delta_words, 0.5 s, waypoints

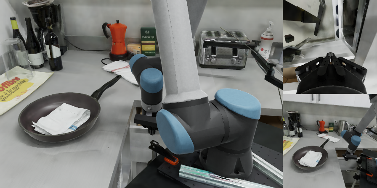R 43 638 836, 3 96 28, -96 -4 27, 1. Camera 613, 0 49 87, 100 0 0

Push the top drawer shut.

R right 2 down 34 away 6 tipaway 1 close 1
